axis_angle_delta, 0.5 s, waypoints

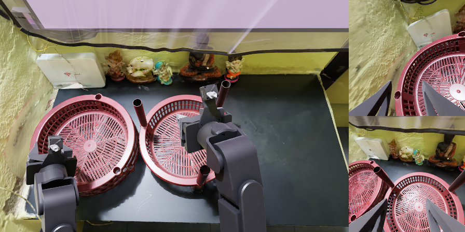R 508 -176 300, 73 38 -57, 35 -92 -17, 56. L 459 185 227, 82 49 -30, 29 -80 -52, 45. Camera 266 -146 793, 44 2 -90, 1 -100 -1

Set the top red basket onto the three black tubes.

right position: 1.6 13.5 -7.0; rotation: 0.42 0.15 -0.89 18.3; gripper: 4.6
left position: -2.3 5.8 -1.8; rotation: -0.85 -0.35 0.40 32.0; gripper: 4.6
